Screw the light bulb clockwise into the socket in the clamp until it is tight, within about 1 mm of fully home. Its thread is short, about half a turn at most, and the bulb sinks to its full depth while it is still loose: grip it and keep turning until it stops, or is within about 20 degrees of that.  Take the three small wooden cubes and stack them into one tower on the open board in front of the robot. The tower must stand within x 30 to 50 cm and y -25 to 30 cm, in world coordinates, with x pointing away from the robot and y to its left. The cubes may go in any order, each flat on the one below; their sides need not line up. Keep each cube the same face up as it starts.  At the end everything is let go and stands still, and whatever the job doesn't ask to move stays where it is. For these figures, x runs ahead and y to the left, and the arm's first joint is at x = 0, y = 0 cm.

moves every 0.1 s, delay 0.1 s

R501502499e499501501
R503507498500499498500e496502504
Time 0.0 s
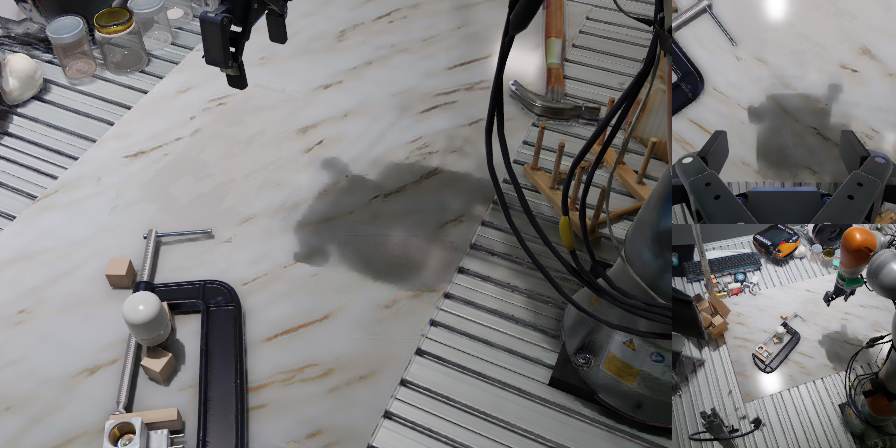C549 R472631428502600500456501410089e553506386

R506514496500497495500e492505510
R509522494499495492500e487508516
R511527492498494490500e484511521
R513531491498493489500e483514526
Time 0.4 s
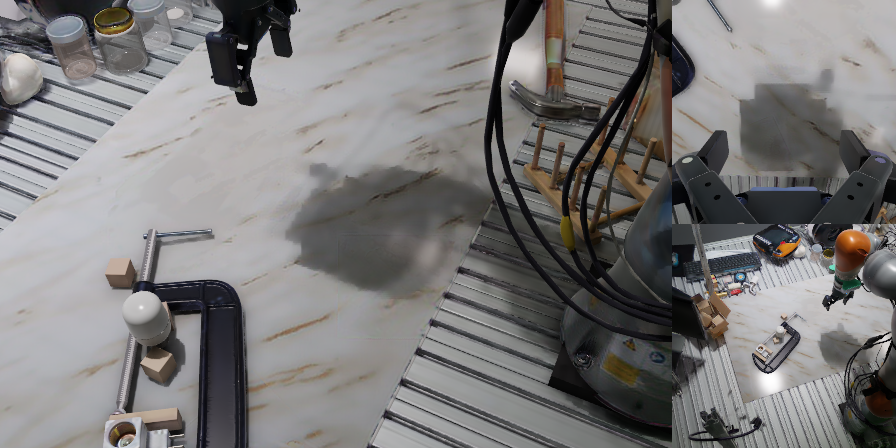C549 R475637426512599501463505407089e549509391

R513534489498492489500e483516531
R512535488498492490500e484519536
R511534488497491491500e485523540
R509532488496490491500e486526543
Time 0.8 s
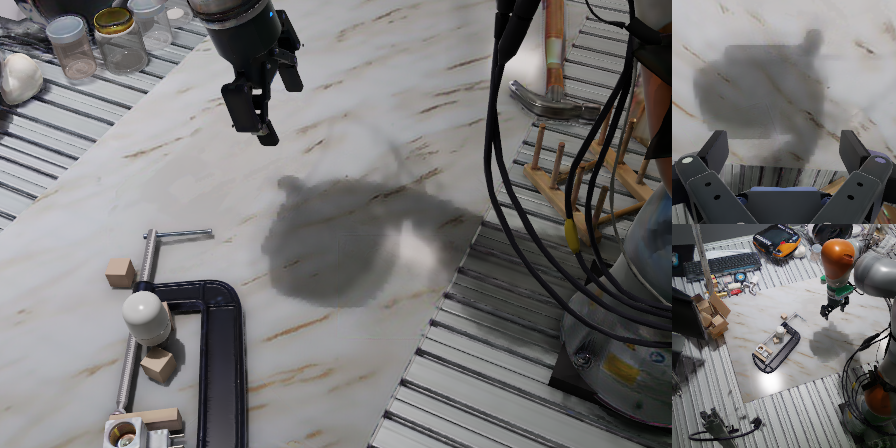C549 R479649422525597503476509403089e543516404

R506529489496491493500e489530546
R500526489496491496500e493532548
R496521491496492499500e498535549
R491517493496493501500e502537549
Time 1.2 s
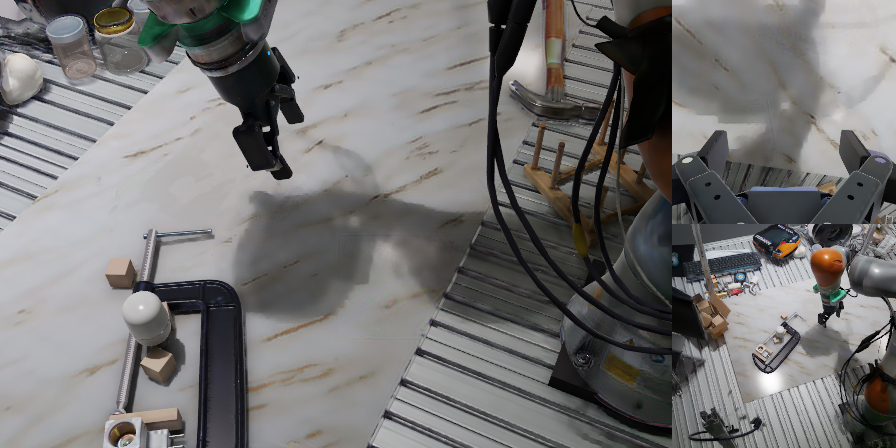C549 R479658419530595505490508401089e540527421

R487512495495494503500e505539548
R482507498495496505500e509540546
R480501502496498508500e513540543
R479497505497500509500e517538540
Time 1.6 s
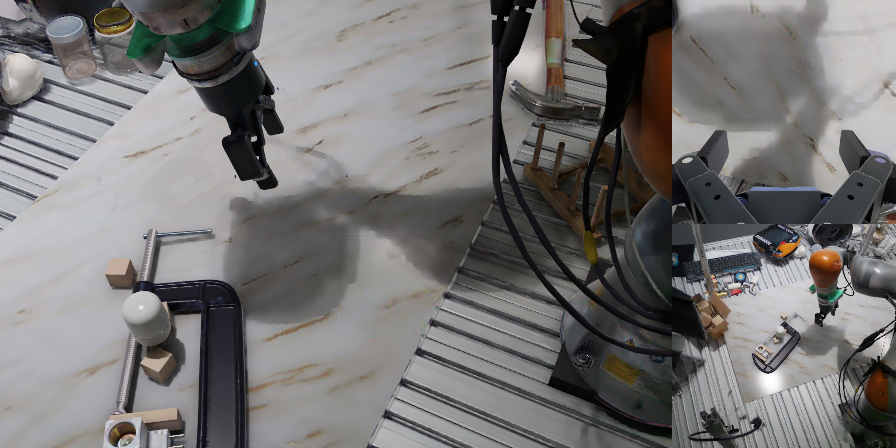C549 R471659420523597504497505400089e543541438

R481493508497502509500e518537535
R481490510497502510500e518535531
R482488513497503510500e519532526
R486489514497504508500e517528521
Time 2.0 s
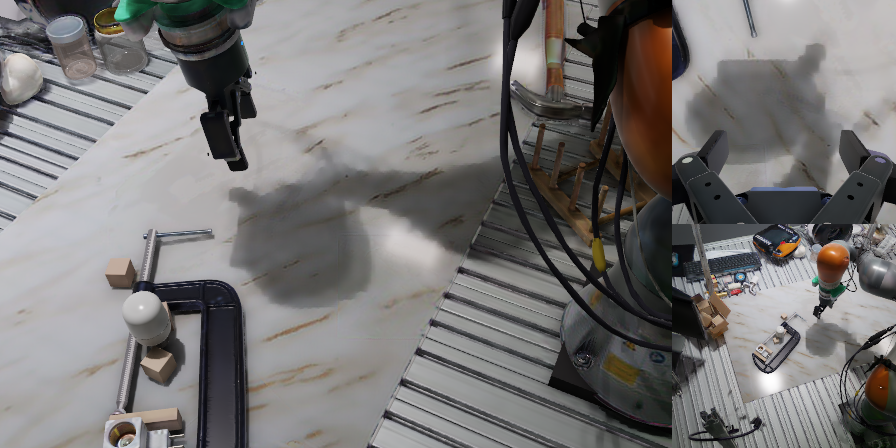C549 R464655424511599503495503400089e549553449

R489490514498504507500e514523517
R493492511499503505500e511517512
R497495506499502503500e507510507
R499499502e504505503
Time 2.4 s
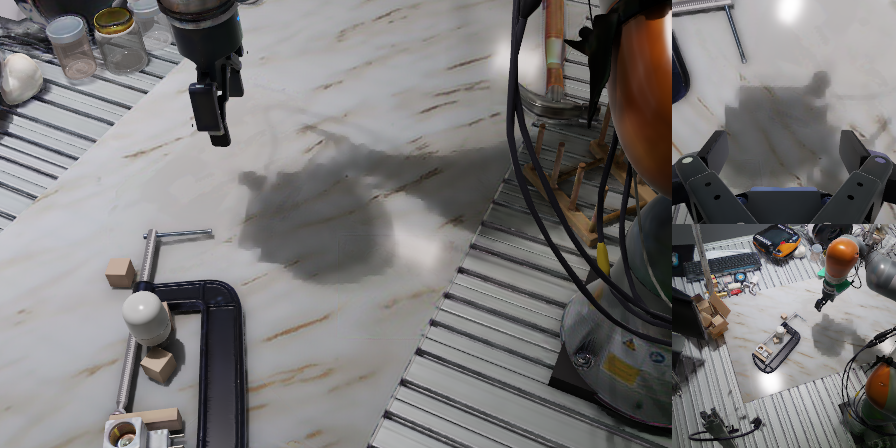C549 R459651429502600501491501400089e553561455

hold
hold
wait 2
R496502493500497500500e494503499
R483505474500488500500e478510496
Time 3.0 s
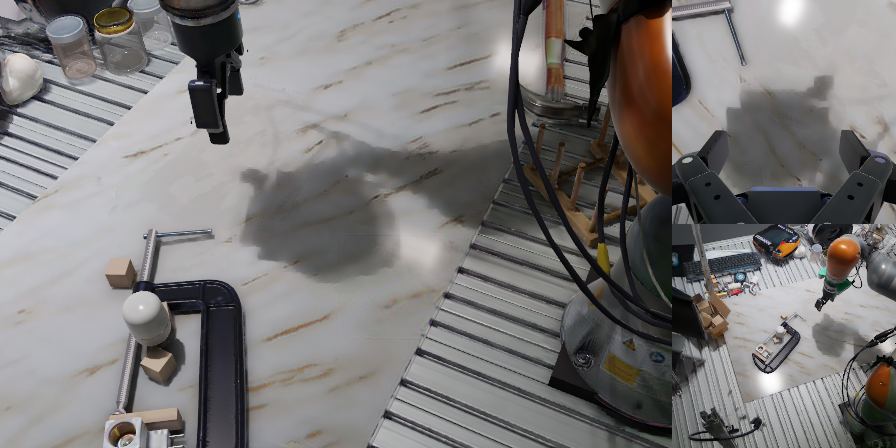C549 R459651429501600500491500400089e552562455

R469509446500476500500e456519490
R460513420499467501500e439527483
R460517402498462500500e430533474
R465519396498462500500e428535466
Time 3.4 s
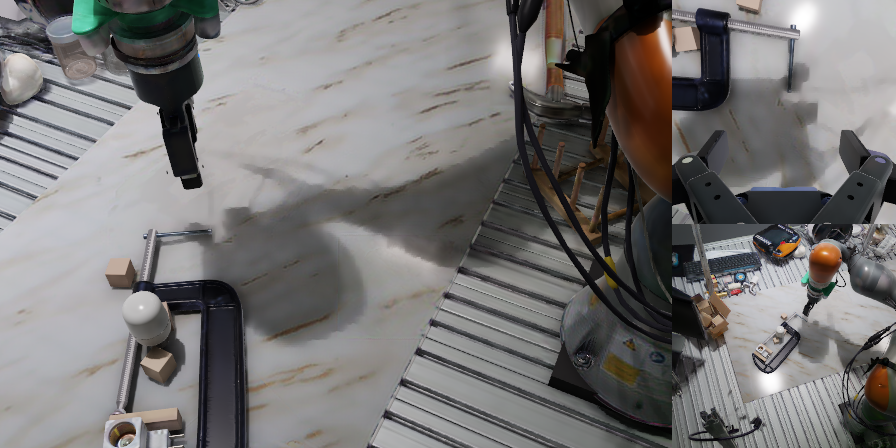C549 R446655404500600502533502405089e534571449

R474519398498465500500e435533462
R485516414498472499500e448527465
R493511443499482499500e467518475
R497505474499493499500e485508488
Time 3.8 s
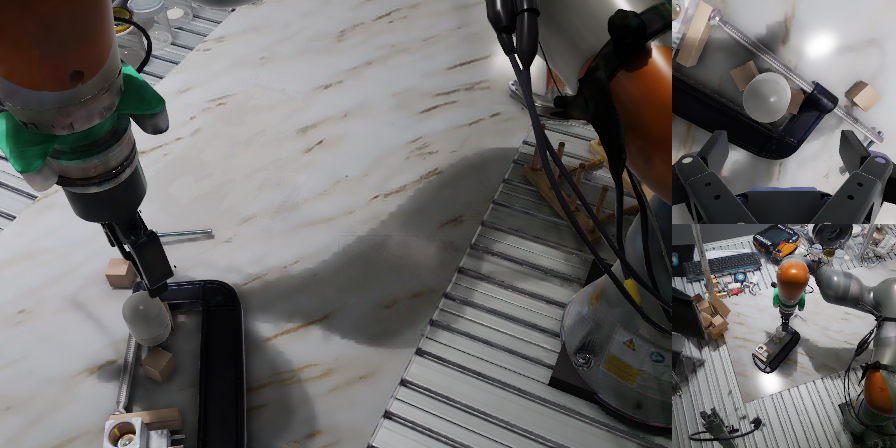C549 R438661373500600500566500425089e515580439

R499501492
hold
hold
hold
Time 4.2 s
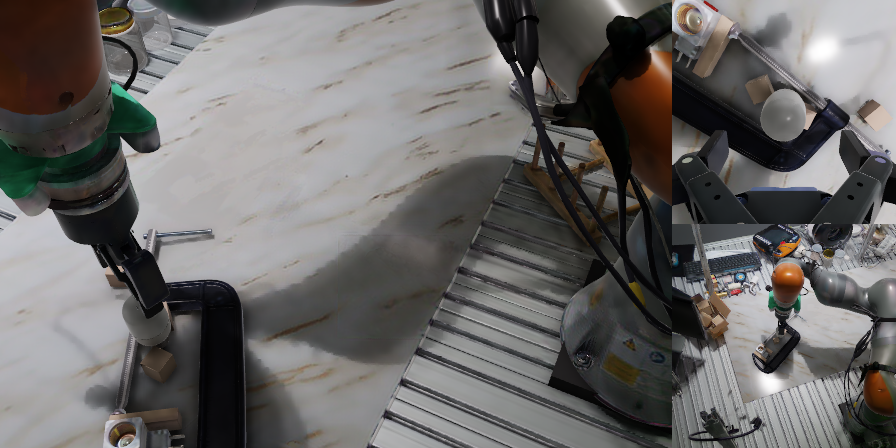C549 R438661371500600500567500426089e512582436

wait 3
R501506499500500500481
R502512498500500500481
R502511499500500500482
R501511500
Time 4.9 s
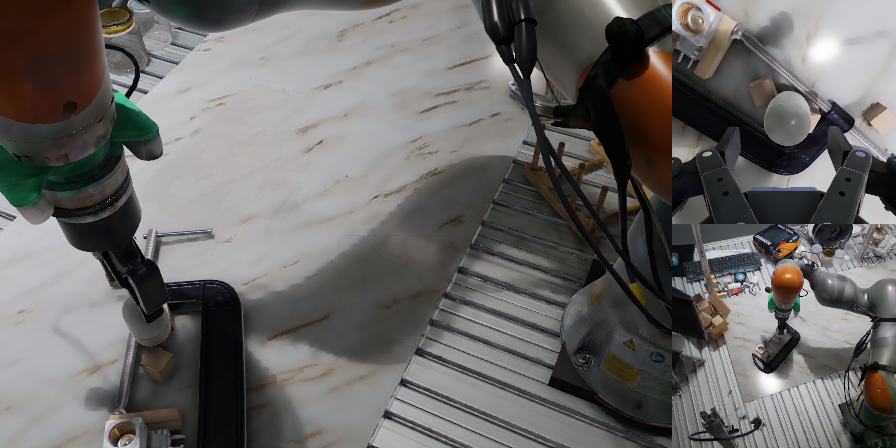C549 R438663371500600499567499426071e512583436

R499513501
R500516501
R501517501
R501517500
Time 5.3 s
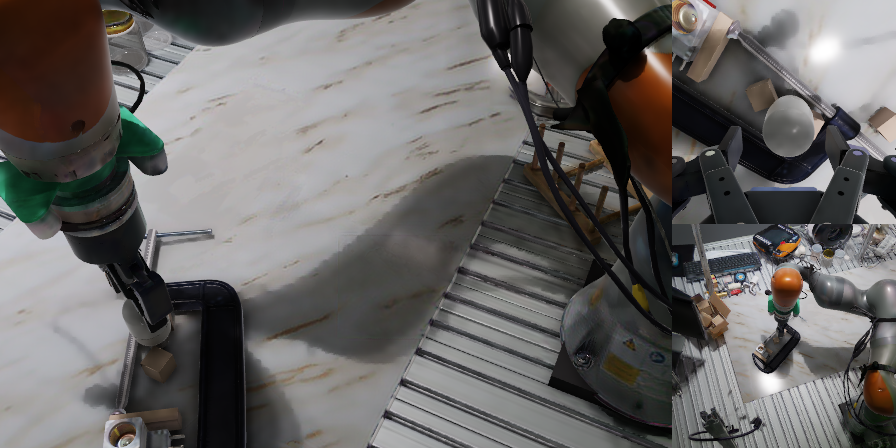C549 R438668371500600499567499426070e512585437

R500517500
R500511501
R500507501
R499506500
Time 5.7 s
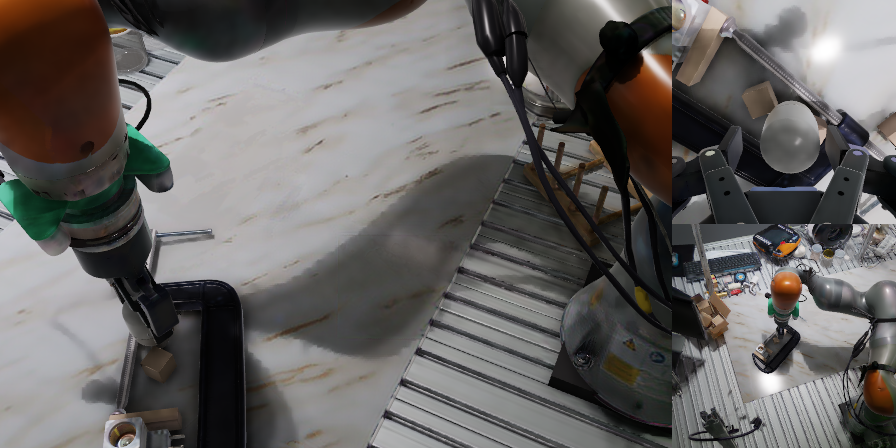C549 R438673371501600499567499426070e512588437

R500505500500500501460
R500503500500500501460
R500501501501500500460
R499501501501500500460
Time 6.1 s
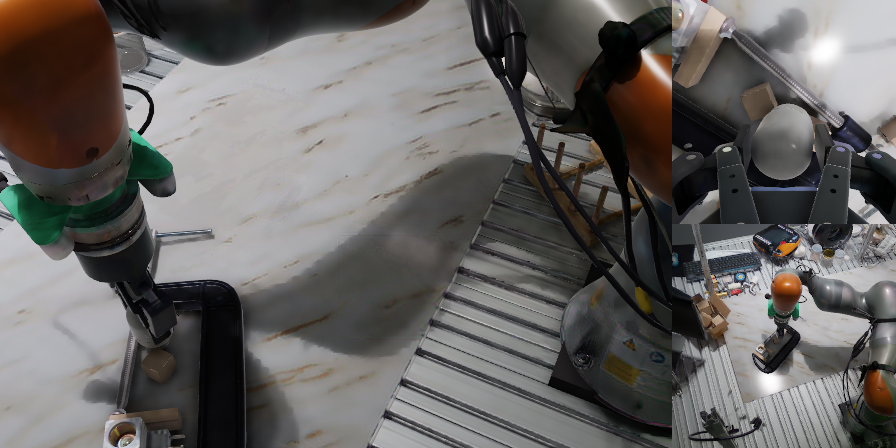C549 R438675370500600499568499426048e512588437

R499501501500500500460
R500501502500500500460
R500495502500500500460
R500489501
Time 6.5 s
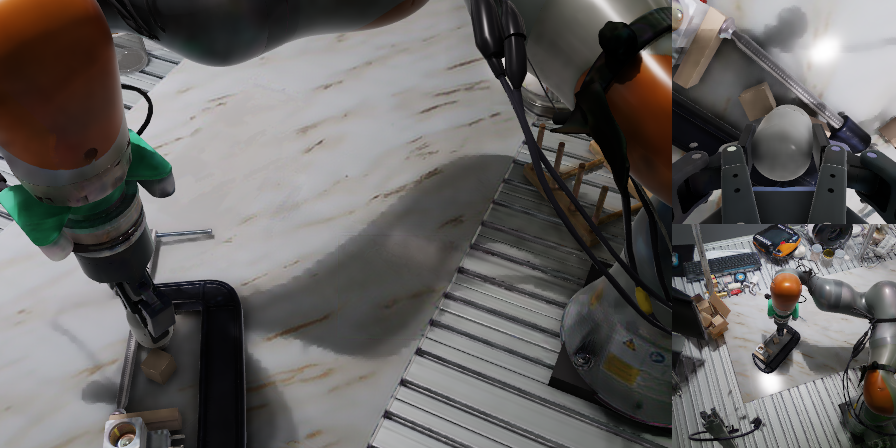C549 R438675370500600500568499426048e512588437

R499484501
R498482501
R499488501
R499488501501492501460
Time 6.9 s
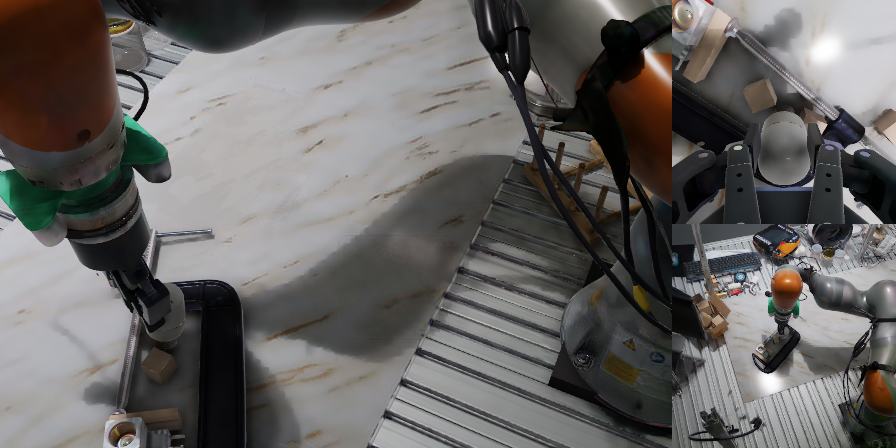C549 R438669371500600499568499426031e512586437

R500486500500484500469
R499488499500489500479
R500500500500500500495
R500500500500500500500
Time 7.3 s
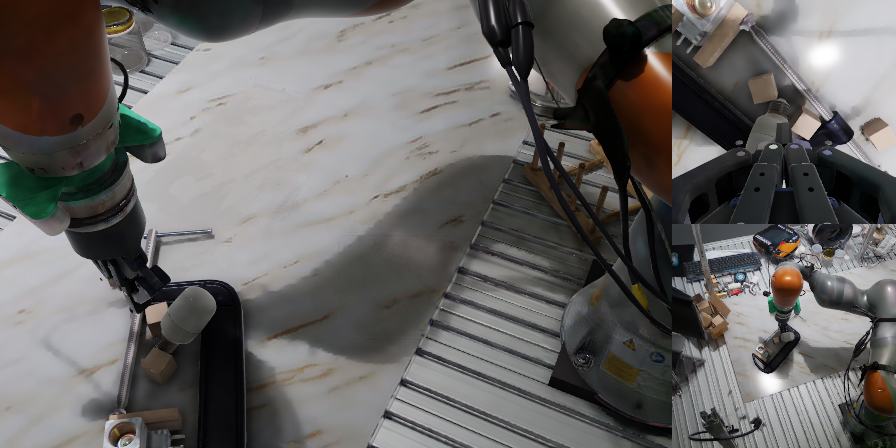C549 R438666371501600500577499436000e512585437

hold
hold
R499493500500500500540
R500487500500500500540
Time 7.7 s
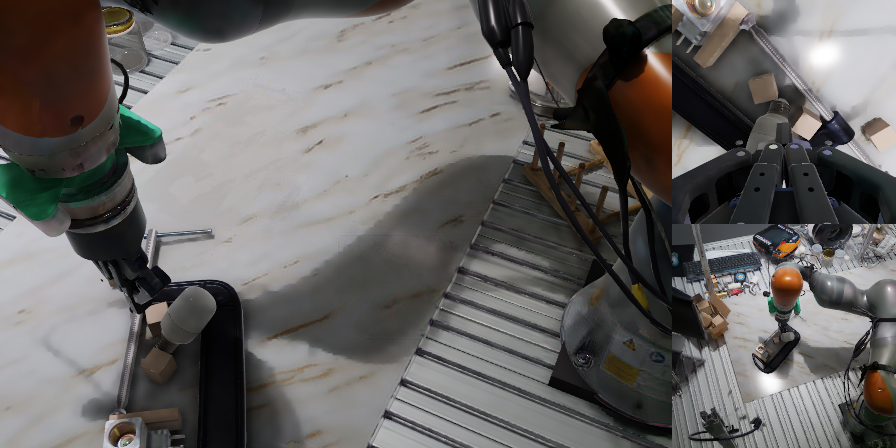C549 R439666371501600500577499437001e512584437

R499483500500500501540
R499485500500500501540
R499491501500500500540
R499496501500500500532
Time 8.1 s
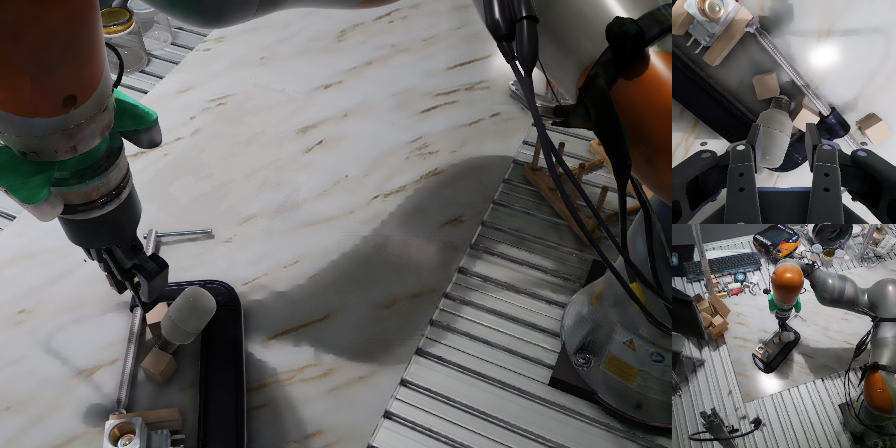C549 R438661371501600499577499437051e512582436

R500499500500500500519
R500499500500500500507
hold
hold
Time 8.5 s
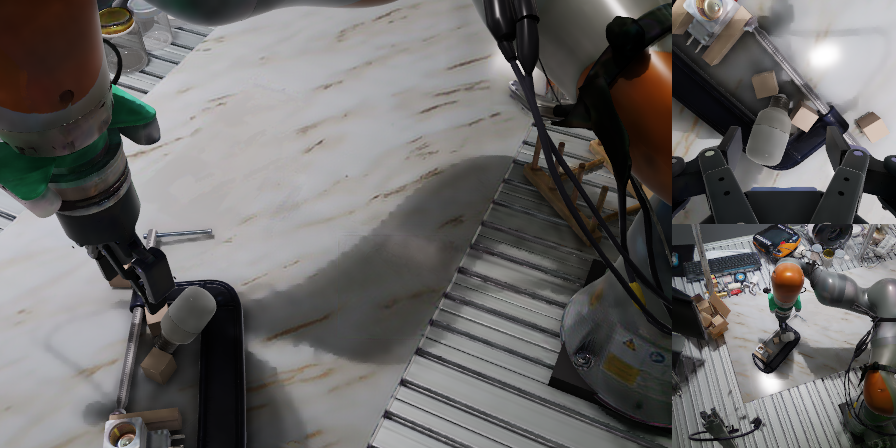C549 R438661371501600499577499437070e514582438

R500501502500501502500e504500504
R500507507498505506500e517502517
R502514514494509510500e536506533
R509518520491512513500e553510545
R516517520489515514500e566512548
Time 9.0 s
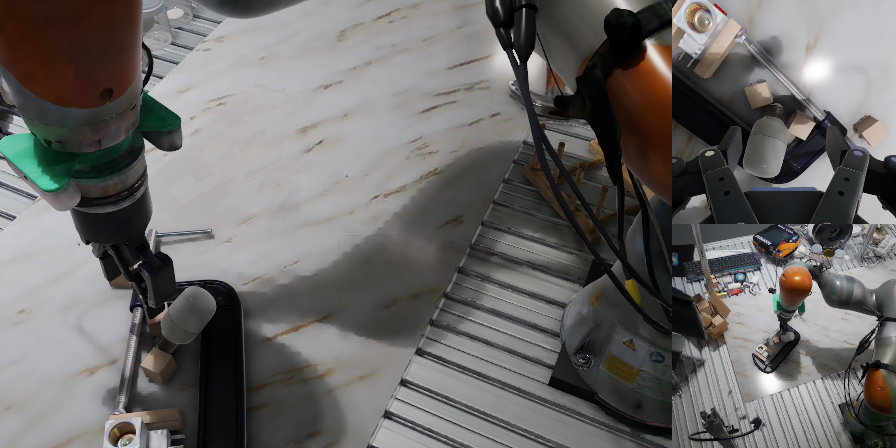C549 R438664372486599492570504428070e525584446

R523512514487514514500e572512545
R525506508487512513500e571512537
R524502505489510510500e561510527
R518501503492506505500e540507515
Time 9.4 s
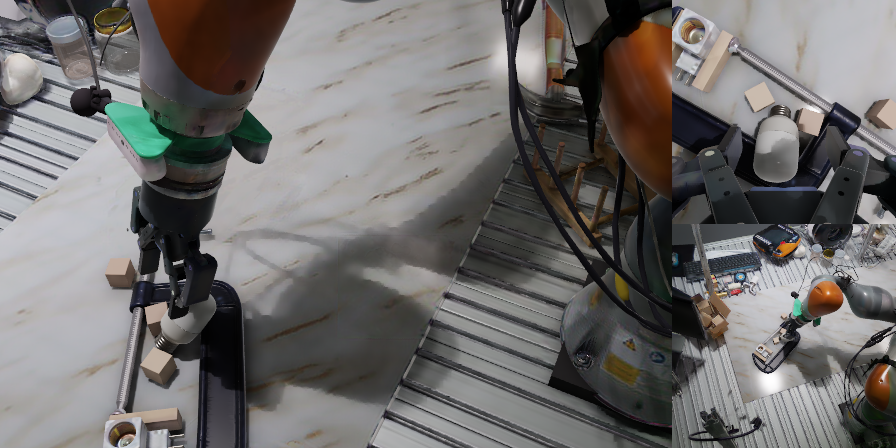C549 R445666374465591479556502417070e546587460

R509502503497502502500e519504507
R503502502
hold
hold
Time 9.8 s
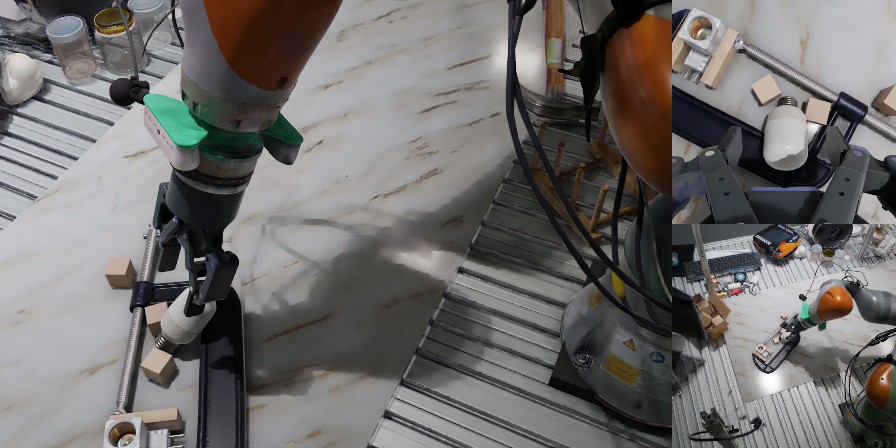C549 R448666374464590477555500416070e554588463

hold
R500501500499500500492
R500500500500500500492
R500500500500500500492
hold
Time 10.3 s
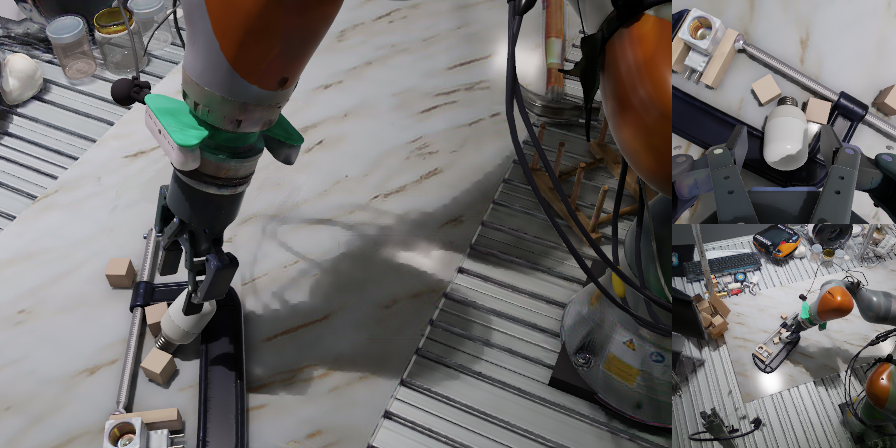C549 R448667374464590477554500416062e554589463

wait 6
R500506500
R500512500
R501516499
R501516499
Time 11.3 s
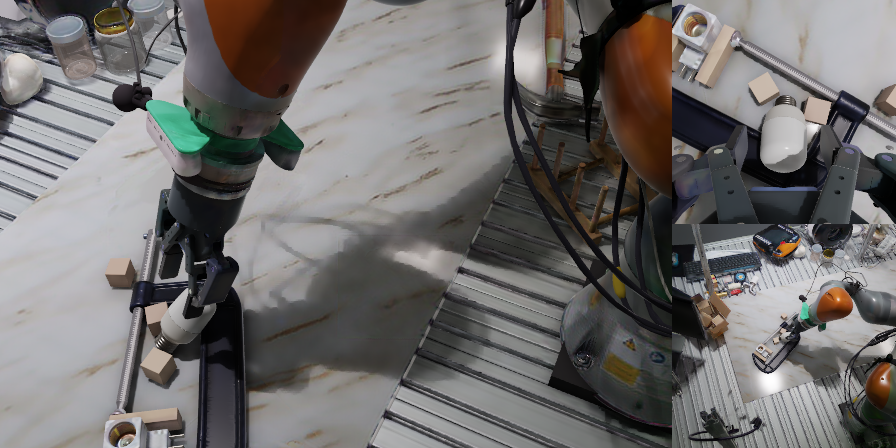C549 R447670375463590477554501416062e554590463

R502516498
R502516498
R502516498
R501513499
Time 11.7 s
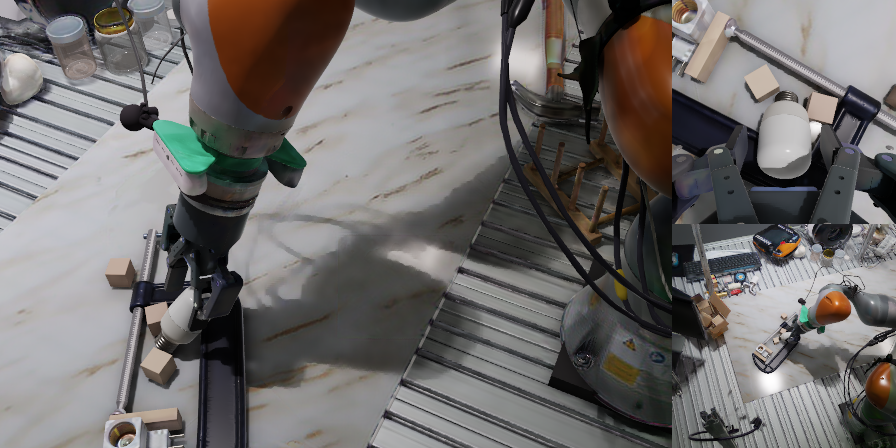C549 R448675375463590477555501416062e554592463

R501509499
R501507499
R501504499500501500460
R501502499500501500460
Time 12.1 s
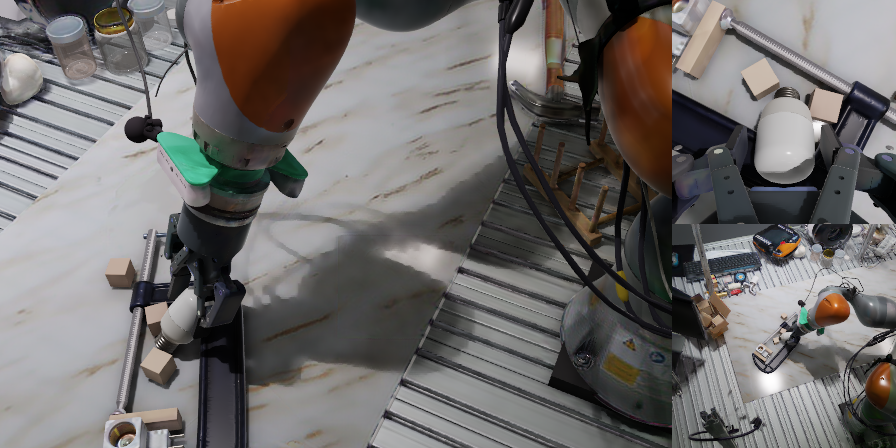C549 R448679375463590477554500416061e554594463

R500500499500500500460
R500500499500500500460
R500494499500500500460
R500488499500500500460
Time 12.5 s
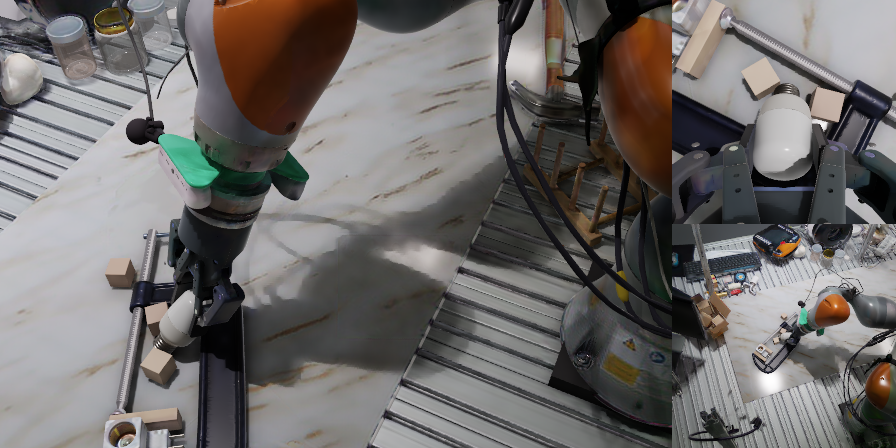C549 R448679374463590477554500416046e554594463

R499484500
R499484501
R499489502
R499489502
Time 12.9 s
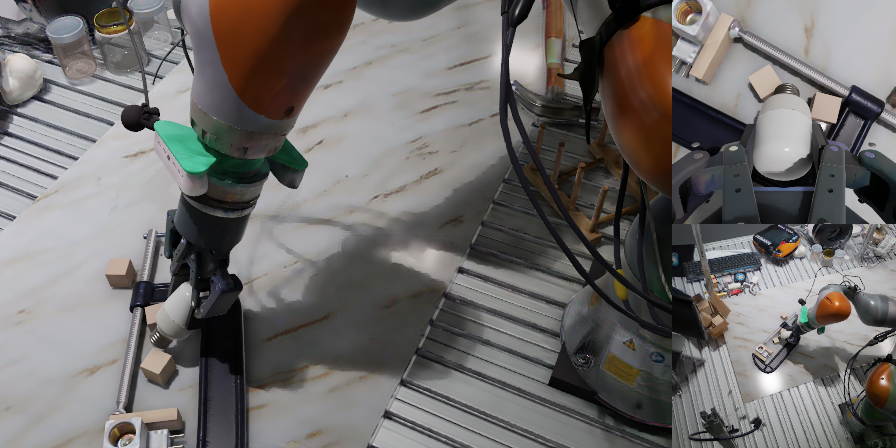C549 R448673374463590477554500416046e554592463

R500486502
R499483502
R499484502
R499489502
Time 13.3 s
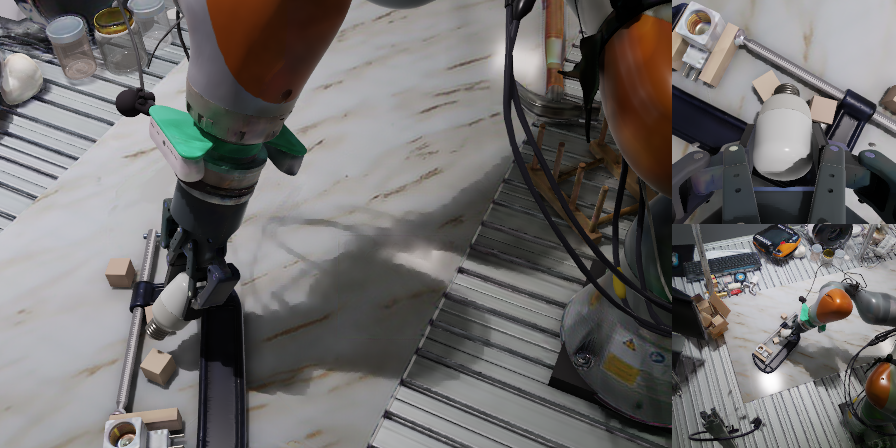C549 R448668374464590477554500416046e554589463

R499489502
R499486502
R499483502
R499483502
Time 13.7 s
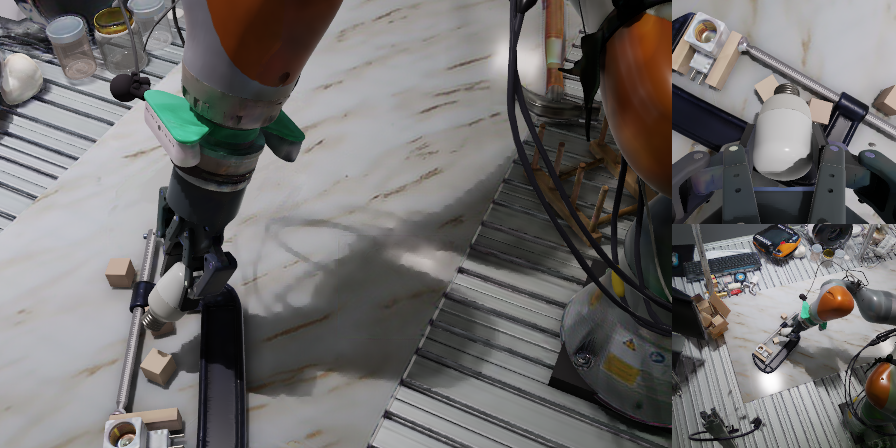C549 R448663374464590477554500416046e554587462

R499489502
R499495502
R500499502
hold
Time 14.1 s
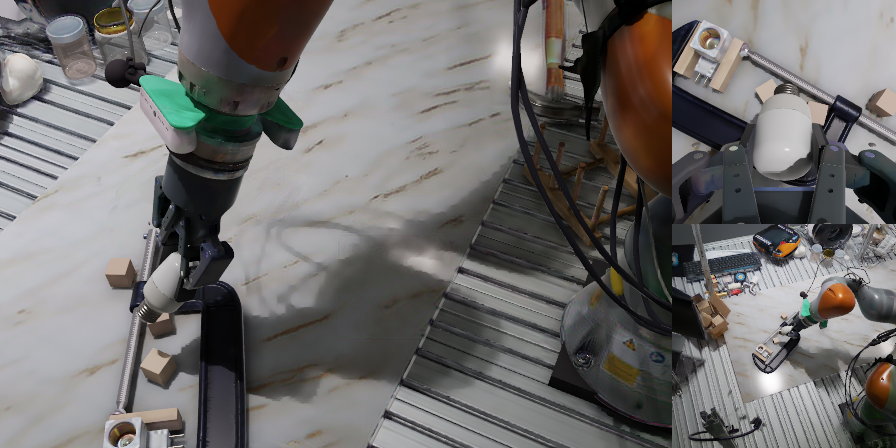C549 R448661374463590477554500416046e553586462

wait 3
R498500500499501499490e497501499
R494502501499503496490e488501496
R488504501498507492490e476501492
R482507497498510489490e464501487
R478509494498512487490e454501481
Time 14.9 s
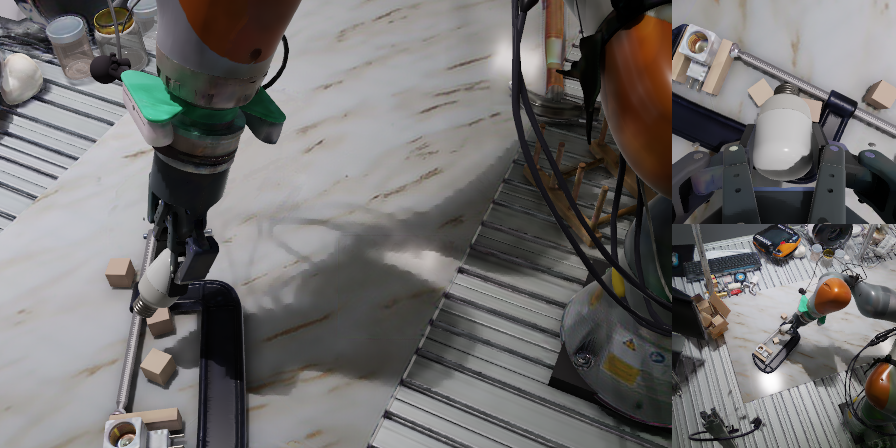C549 R444662376471593479544494411046e546586459

R477509488497514484490e447501475
R478509483498516482490e441501468
R479507477499516480490e438502460
R482505469499516479490e437502453
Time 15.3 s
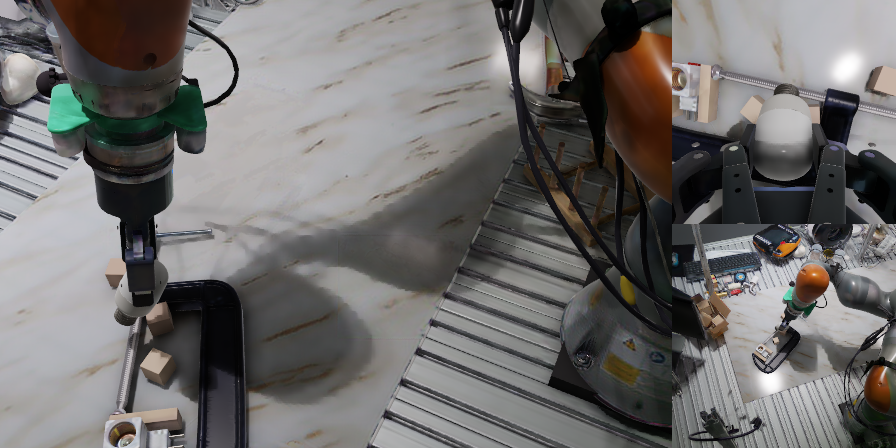C549 R437665373491598481518483403046e526586447

R485503463500517479490e439502447
R490500459501516479490e443502443
R494497454502515479490e448502439
R498494453503514480490e454502437
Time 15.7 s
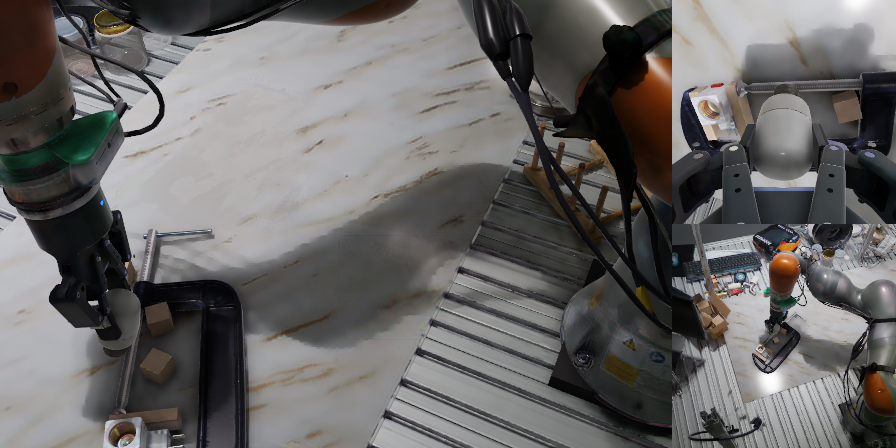C549 R434664361517597481486483402046e505586427

R501492452504512482490e461502438
R503491454504510484490e469501442
R505490458503508487490e476501448
R506491465503507489490e483501458
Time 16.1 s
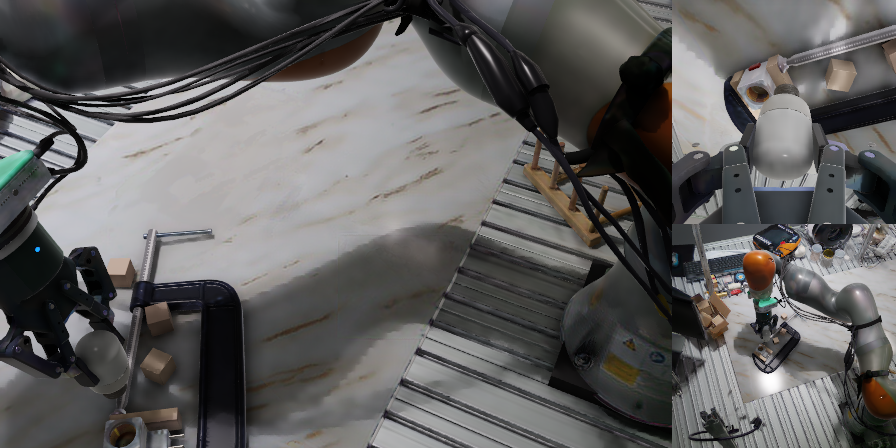C549 R435659345536591481467494406046e492586407

R506494473502505492490e488501467
R503498483502503495490e493502479
R502500492e497502490
R500502497
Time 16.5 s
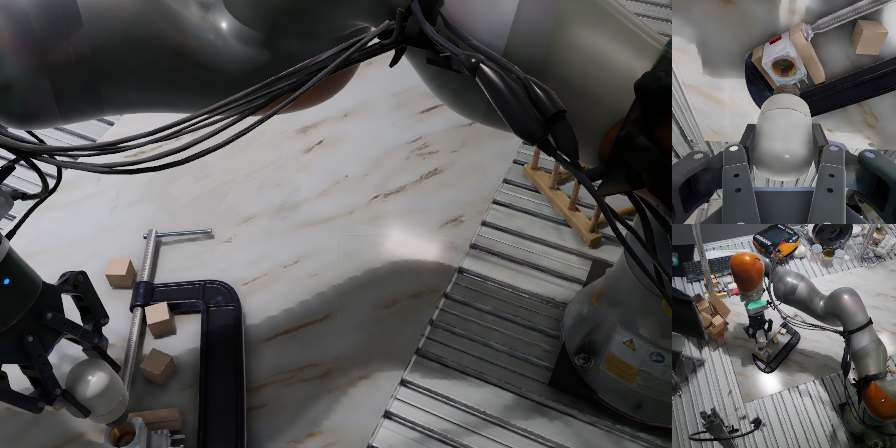C549 R437656338542589481462499408046e488586397

R500502499
R501502500
R501502500
R501502500
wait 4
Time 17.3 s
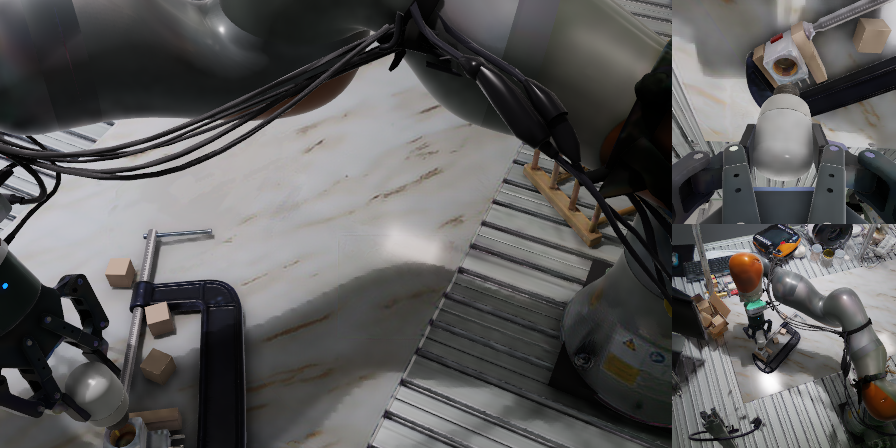C549 R437657337543588482461499408046e488587397

R500504500499500502490
R500507500498500503490
R500508501498500503490
R499508502499500503490e506491512
R499507501499500503490e506488511
